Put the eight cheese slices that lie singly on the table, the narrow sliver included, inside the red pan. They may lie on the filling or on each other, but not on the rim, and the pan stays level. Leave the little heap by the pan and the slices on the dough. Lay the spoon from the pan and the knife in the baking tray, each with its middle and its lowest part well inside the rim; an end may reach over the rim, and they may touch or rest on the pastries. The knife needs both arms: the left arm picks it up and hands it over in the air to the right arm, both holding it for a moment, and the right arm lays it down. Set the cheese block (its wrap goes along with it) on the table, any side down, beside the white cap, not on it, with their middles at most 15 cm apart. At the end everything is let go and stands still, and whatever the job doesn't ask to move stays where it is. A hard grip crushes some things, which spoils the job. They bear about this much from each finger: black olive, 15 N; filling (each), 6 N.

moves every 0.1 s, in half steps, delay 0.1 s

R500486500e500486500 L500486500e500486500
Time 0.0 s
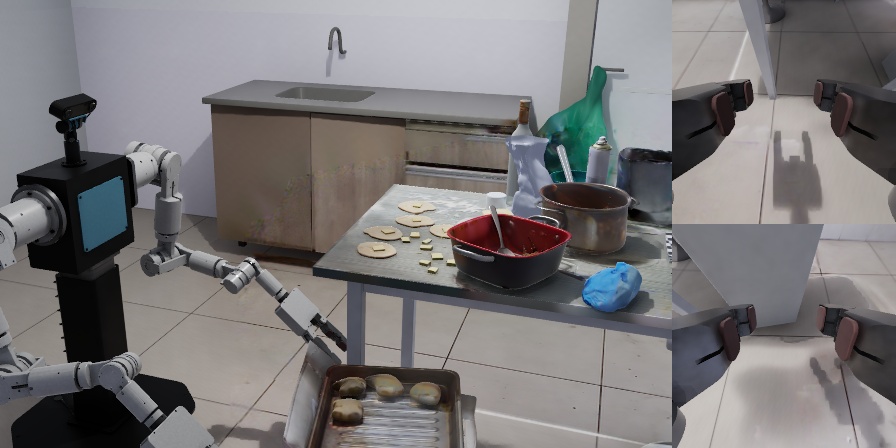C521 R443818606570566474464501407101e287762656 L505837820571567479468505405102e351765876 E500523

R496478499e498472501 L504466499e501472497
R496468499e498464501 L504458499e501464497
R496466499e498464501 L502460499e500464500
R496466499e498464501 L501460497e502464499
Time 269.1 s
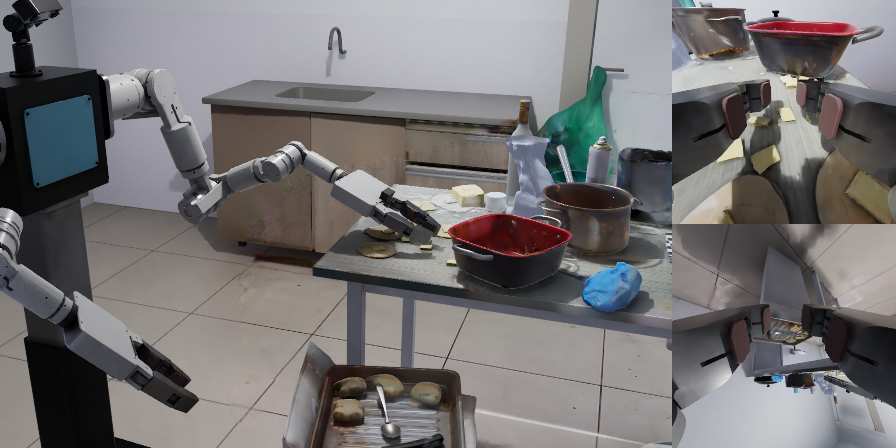C521 R426705556561574529465493593058e304679547 L562678701582538457452503412054e407674784 E520557

hold
hold
L500500500500500500507
hold
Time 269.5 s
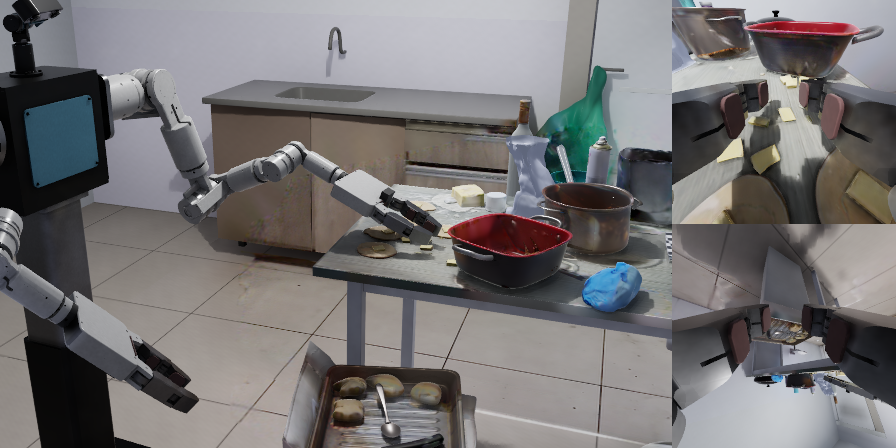C521 R426705556561574529465493593056e304679547 L562678701582538457452503412058e407674784 E520557

hold
L500500500500500500505
L500500500500500500506
hold
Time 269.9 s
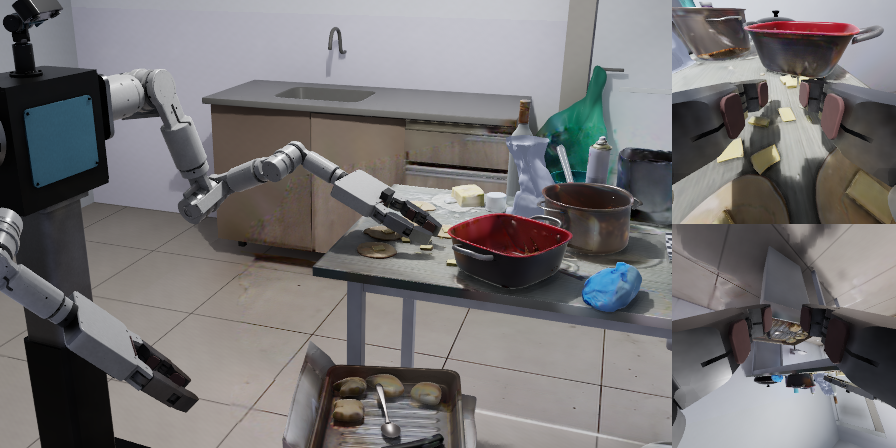C521 R426705556561574529465493593054e304679547 L562678701582538457452503412057e407674784 E520557

R500500498500500500505
L500500500500500500508
hold
R500500500500500500506
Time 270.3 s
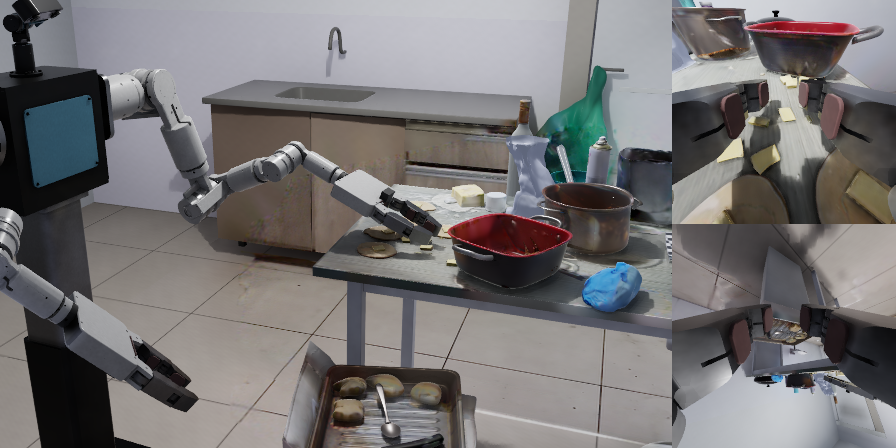C521 R426705556561574529465493593055e304679547 L562678701582538457452503412053e407674784 E520557

L500502500500500500509
hold
R500500500500500500506
L500500500500500500507
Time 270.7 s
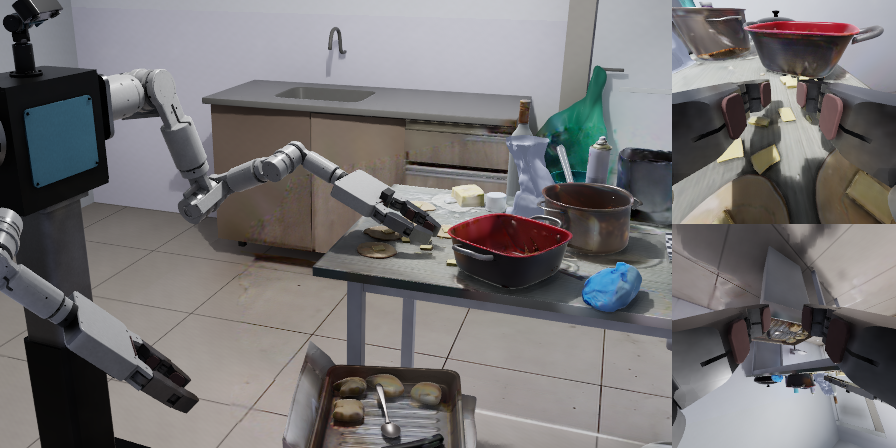C521 R426705556561574529465493593058e304679547 L562678701582538457452503412054e407674784 E520557

hold
R500500500500500500505
L500500500500500500505
hold
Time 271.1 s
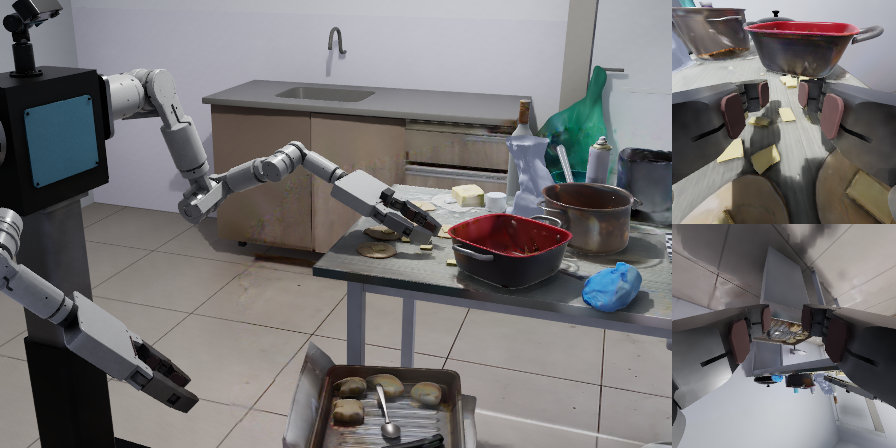C521 R426705556561574529465493593055e304679547 L562678701582538457452503412058e407674784 E520557

R500502500500500500506
hold
L500500500500500500508
R500500500500500500505
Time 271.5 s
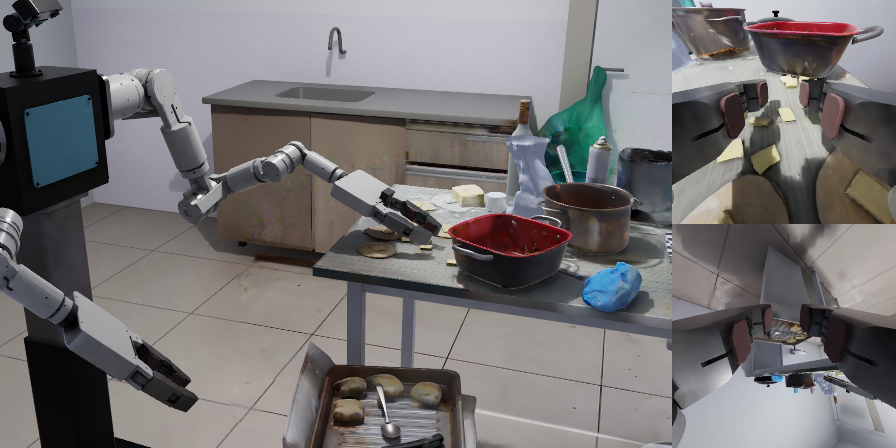C521 R426705556561574529465493593056e304679547 L562678701582538457452503412058e407674784 E520557

hold
L500500500500500500508
hold
hold
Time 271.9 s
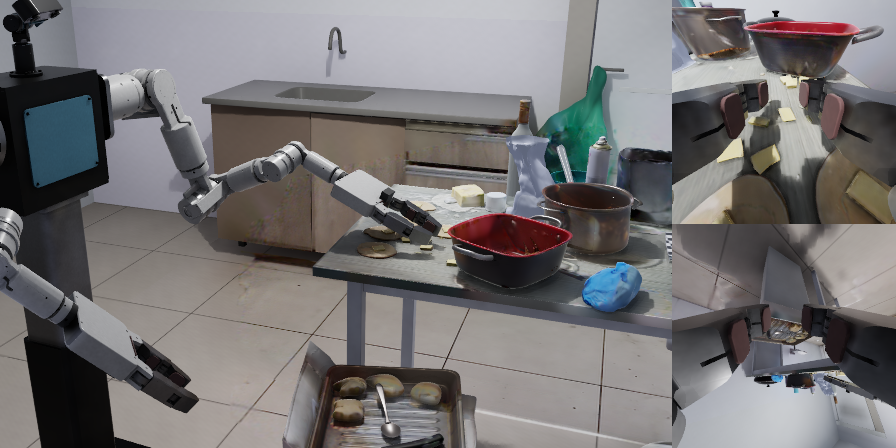C521 R426705556561574529465493593058e304679547 L562678701582538457452503412054e407674784 E520557

L500500500500500500507
hold
hold
L500502500500500500505
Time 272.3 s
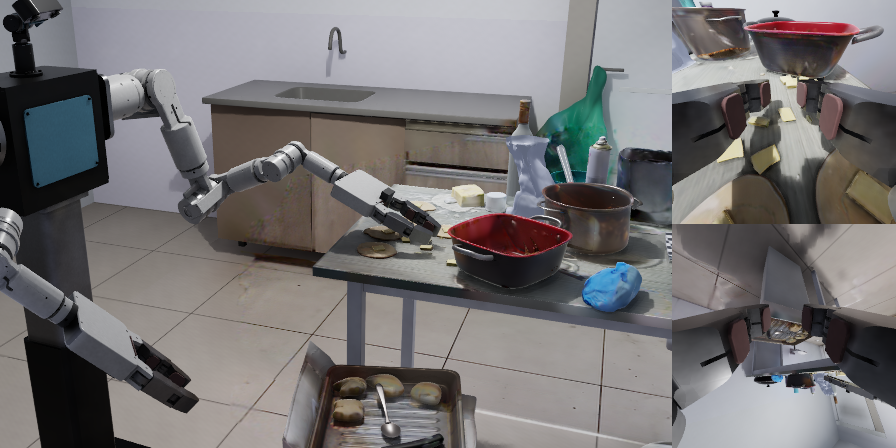C521 R426705556561574529465493593056e304679547 L562678701582538457452503412053e407674784 E520557

L500502500500500500505
hold
hold
L500500500500500500508
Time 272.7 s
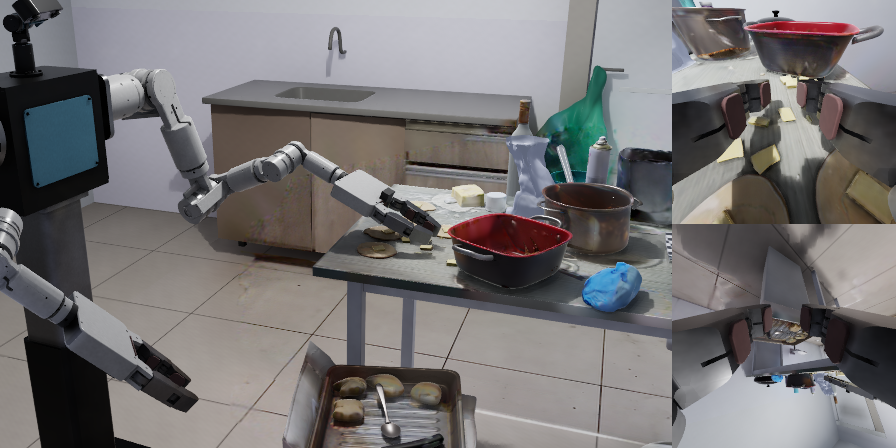C521 R426705556561574529465493593055e304679547 L562678701582538457452503412055e407674784 E520557

hold
hold
L500500500500500500508
R500500500500500500505
